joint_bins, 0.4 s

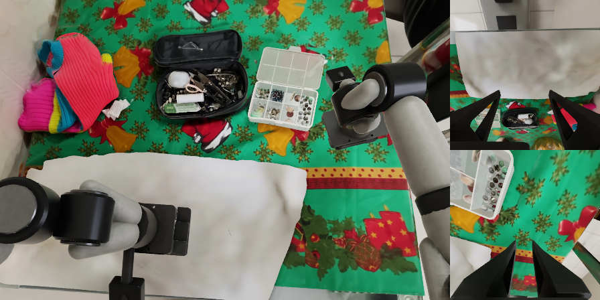R joints -36 10 -22 -65 44 85 17, 521 -150 46, 7 -1 -100, 28 -96 3, 28. L joints -20 79 -26 -141 -34 -47 -79, 307 183 148, 4 1 -100, 1 100 1, 89. Camera 260 28 722, 31 8 -95, 7 -100 -6

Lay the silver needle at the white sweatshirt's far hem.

138 113 153 131 108 130 133 79 128 128 128 128 128 128 128 252
